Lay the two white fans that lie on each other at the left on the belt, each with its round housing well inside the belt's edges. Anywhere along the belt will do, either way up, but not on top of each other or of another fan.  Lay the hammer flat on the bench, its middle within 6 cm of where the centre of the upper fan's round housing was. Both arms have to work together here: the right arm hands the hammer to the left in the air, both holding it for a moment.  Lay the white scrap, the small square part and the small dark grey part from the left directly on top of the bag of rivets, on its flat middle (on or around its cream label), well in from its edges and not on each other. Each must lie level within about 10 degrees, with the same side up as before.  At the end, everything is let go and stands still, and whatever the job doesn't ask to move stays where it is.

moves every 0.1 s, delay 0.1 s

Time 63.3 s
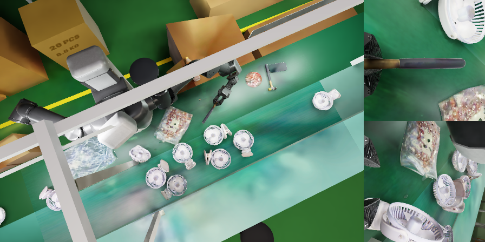C582 R402825259586550486484500401046e300726292 L565849329464579450417498556013e529749360

L504520495
L504517496
L503514496
L504506496499498499521e498512492
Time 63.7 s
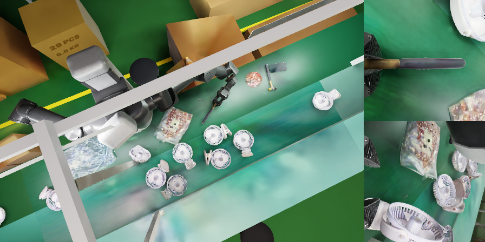C582 R402825259586550486484500401046e300726292 L566857329464579450417498556013e527761356

L503501497499498499521
L502499499499499499518
L501500501500500500508
hold
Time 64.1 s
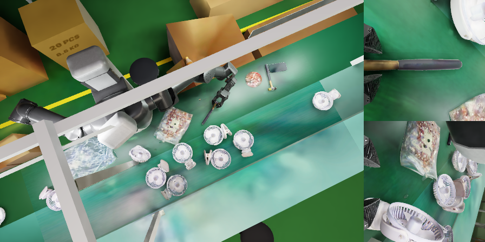C582 R402825259586550486484500401046e300726292 L566858328466578448417500555031e526764354

hold
hold
hold
hold
hold
